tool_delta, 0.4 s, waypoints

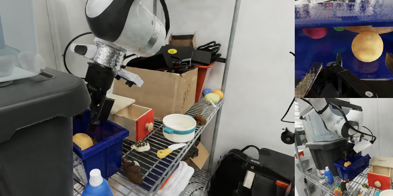R -170 241 431, -34 91 -22, 67 8 -74, 74. Camera 377, 1 35 94, 100 -2 0

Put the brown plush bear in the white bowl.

R517559461509504534499
